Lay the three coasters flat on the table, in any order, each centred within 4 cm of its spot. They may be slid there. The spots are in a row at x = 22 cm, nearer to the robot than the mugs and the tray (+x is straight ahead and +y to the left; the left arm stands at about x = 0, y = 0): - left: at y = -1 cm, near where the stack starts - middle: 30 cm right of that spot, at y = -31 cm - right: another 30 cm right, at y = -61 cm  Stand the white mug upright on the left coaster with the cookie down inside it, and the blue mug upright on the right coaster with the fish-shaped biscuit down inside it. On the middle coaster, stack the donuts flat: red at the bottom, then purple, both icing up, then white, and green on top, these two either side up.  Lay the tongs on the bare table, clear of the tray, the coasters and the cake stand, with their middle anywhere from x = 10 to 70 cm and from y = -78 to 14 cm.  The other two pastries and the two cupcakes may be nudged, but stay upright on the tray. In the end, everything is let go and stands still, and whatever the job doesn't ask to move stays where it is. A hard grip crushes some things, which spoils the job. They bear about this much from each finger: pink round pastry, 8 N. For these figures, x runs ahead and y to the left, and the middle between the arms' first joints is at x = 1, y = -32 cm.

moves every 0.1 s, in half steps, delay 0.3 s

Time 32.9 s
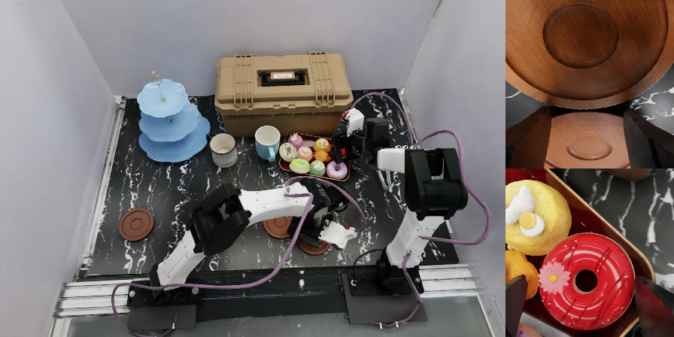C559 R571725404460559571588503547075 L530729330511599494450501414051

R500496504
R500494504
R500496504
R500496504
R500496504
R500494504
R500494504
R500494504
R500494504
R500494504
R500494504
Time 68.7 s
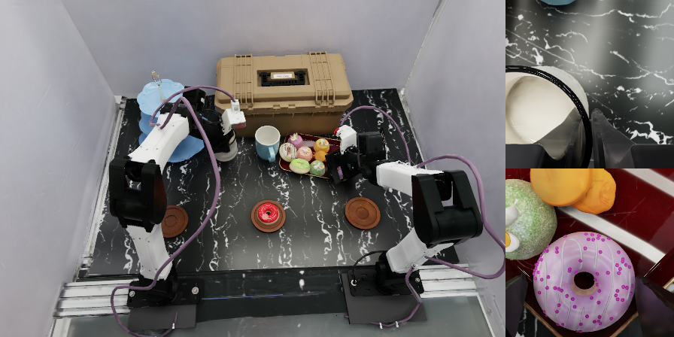C559 R565726383464570561586501551075 L479700388569571516521502402007

L499510497
L499504497
hold
hold
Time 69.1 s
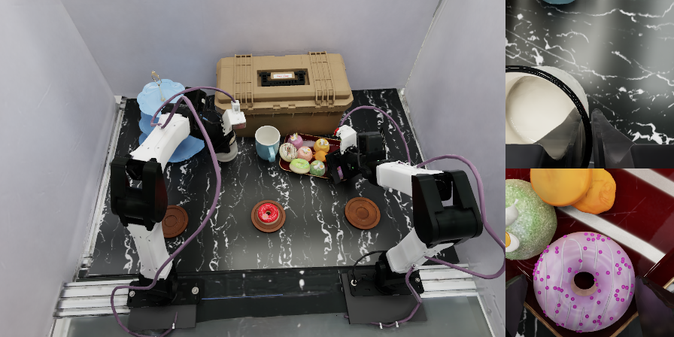C559 R565726383464570561586501551075 L479702389569571515521501402007

R501500498498502499470
R501500498500502500470
R500470500500502500478 L484500472498492499494
R498440499500500500486 L468500448498484499494
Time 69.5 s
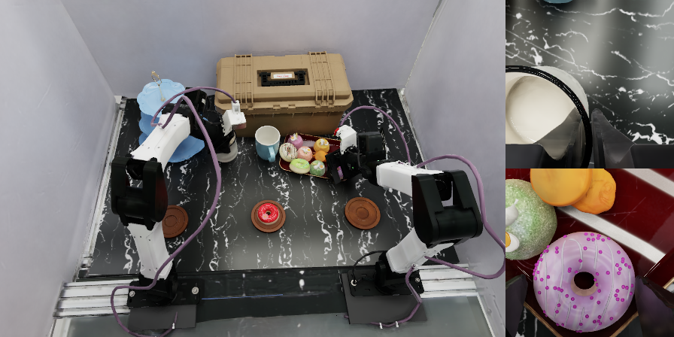C559 R565726383464570561586501551072 L479702389569571515521500402007

R500436500500500500486 L466498444498484499494
R497416505503500499486 L457480436503480499494
R496410511 L448468450510476499494
R493410512 L443476444511474502494
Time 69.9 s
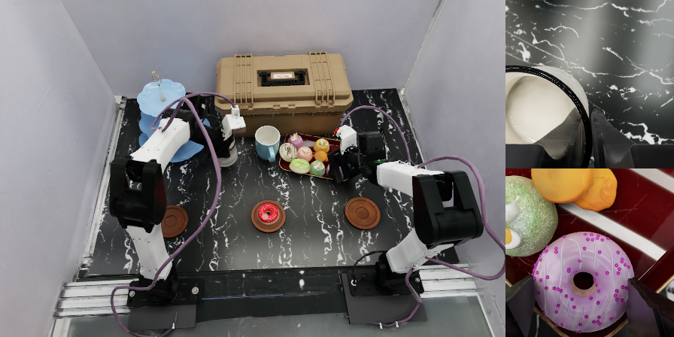C559 R566724383464571560586501551061 L478705384568572514523497403007

R496426511 L439484435506470501494
R499448506 L439490435506470501494
R501466503 L441494439505470503494
R500470504 L438494439505470503494
